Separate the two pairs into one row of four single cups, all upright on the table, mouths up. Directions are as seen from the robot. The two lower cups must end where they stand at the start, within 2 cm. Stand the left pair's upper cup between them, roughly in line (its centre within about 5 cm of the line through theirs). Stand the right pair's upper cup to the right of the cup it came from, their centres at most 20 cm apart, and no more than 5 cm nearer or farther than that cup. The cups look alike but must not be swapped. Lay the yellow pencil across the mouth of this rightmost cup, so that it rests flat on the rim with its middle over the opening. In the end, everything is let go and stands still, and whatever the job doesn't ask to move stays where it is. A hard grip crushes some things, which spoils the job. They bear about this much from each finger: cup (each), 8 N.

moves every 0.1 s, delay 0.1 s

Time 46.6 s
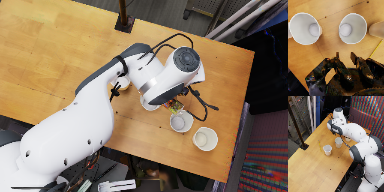C579 R524732307498600503423496563034e434630236

R481497524497509498500
R481497526497510498500
R479497531497511498500
R485497525497508498500
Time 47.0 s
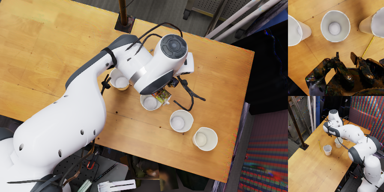C579 R516732316498600503427496569034e432630238

R485499527496508497500
R486502529496509498500
R483504534496511498500
R488505529496509498500
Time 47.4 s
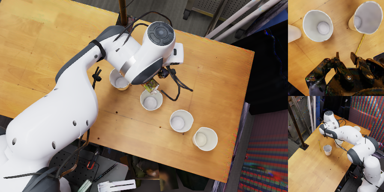C579 R509732325498600504432496573034e431630240

R487508530496509498500
R487510531496510498500
R484512535496511498500
R490510528496508498500
